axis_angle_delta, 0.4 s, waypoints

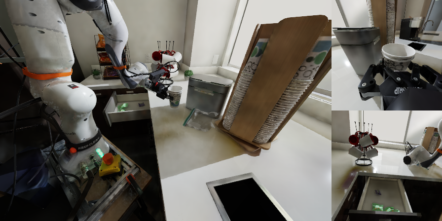R 458 -203 120, 6 -98 -19, -100 -6 -3, 76. Camera -71 -508 412, 68 49 -55, 59 -81 1

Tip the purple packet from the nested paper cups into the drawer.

position: -0.9 0.4 1.0; rotation: -0.28 0.84 -0.47 2.5; gripper: 6.4
